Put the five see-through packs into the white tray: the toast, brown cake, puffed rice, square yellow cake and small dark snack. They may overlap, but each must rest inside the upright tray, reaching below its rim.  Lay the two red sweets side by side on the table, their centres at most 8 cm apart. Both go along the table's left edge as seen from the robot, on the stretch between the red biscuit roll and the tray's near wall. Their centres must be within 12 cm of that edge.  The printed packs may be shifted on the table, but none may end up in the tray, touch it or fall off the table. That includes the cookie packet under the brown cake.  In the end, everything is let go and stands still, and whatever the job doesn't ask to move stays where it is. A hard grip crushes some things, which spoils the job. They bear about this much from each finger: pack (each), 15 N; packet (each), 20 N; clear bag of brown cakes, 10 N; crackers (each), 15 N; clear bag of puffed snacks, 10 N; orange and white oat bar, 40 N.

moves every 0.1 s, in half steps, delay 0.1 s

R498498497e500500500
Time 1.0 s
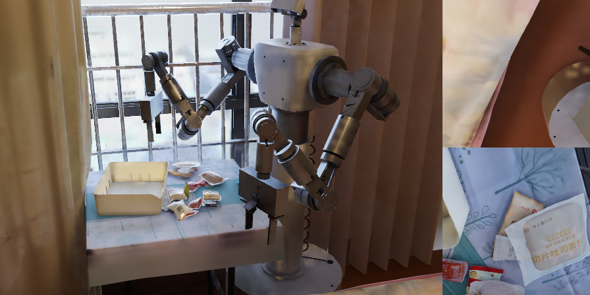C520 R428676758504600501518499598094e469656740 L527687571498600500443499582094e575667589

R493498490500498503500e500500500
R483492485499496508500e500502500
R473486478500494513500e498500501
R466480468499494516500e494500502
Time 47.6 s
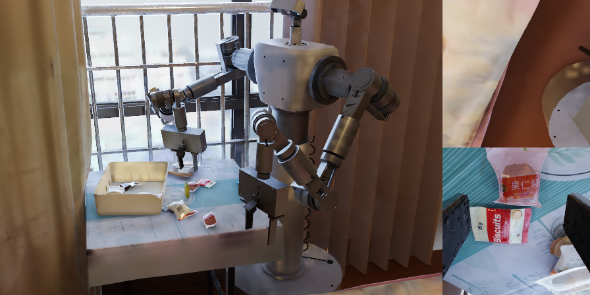C520 R467693711510597524408500539055e441651758 L527687571498600500443499582094e575667589

hold
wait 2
R501528502e494504512
R505590514e482514542
R511632532e473520563
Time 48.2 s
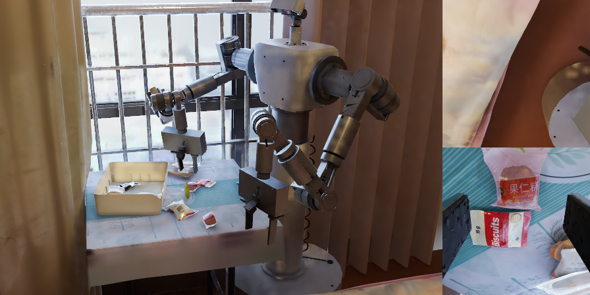C520 R467699712509597523408499539055e440651760 L527687571498600500443499582094e575667589

R511612537e480518556
R504548522e492508526
R499508506
hold
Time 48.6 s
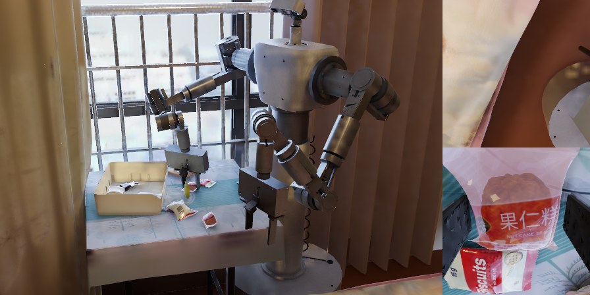C520 R469716717509597524408499539055e436655769 L527687571498600500443499582094e575667589

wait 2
R503502500502500499495
R503504500500500497495
R500502500499500498494e514520502
R500500500500500500494e514518499
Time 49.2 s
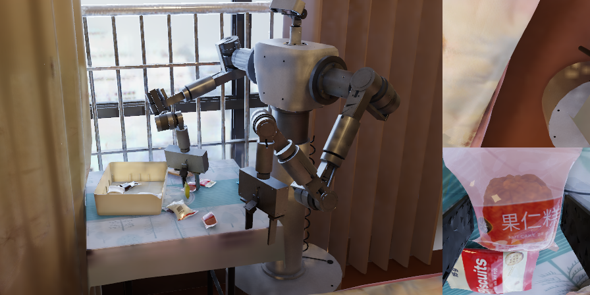C520 R469716717510597524408500539051e437655769 L527687571498600500443499582094e575667589

R503502500502500499494
R501502502500500500494
R507484502500500500494
R515466503500500500494
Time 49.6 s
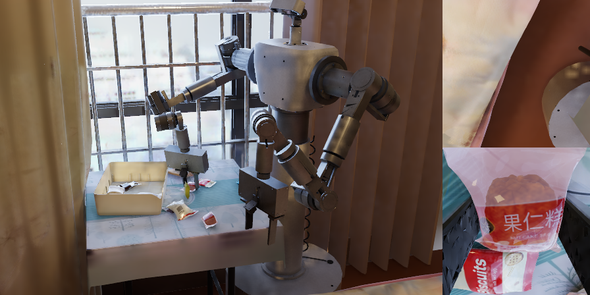C520 R469716717510597524408500539044e438657769 L527687571498600500443499582094e575667589

R510442503500500500494e517506482
R503424500500500500495e519504473
R500418497
R502418499
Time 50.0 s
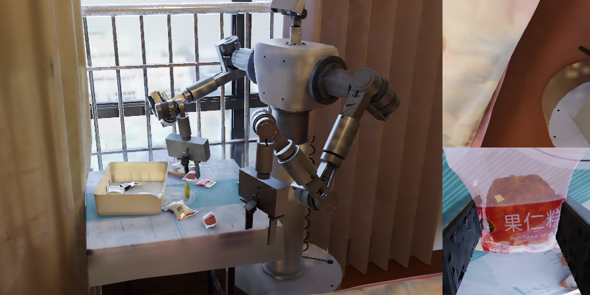C520 R471703718510596524408500539040e440656765 L527687571498600500443499582094e575667589

R500436500
R499456498500498500507e513496477
R500478500e515506486
R503496500
